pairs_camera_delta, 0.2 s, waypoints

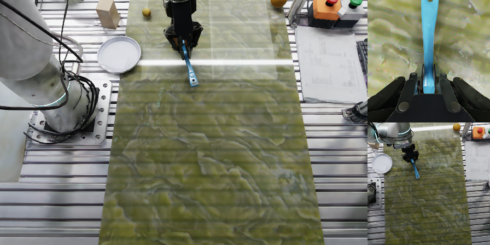R 7 -226 831, 10 70 71, -97 23 -9, 15. Camera 721, -1 -36 -93

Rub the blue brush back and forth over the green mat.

position x=+77 y=+0 z=-1 rotation rx=+0.1 ry=+1.0 rz=+0.9 grip=-15
